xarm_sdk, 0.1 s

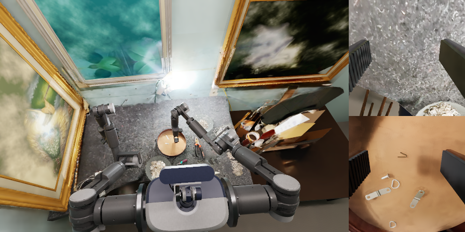R 519 7 43, 0 0 -100, -99 -11 0, 65. L 461 425 179, -4 1 -100, 66 -75 -3, 64. Camera -100 41 1290, 55 -3 -84, -7 -100 -1
right.set_servo_cartesian([519.0, 7.3, 42.6, -179.7, -0.1, -83.8])
right.set_gripper_position(736)
left.set_servo_cartesian([461.1, 424.9, 178.6, -178.1, 1.3, 41.1])
left.set_gripper_position(726)

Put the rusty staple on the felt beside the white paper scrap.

right.set_servo_cartesian([520.8, 9.9, 38.0, -179.7, -0.1, -81.8])
right.set_gripper_position(646)
left.set_gripper_position(629)
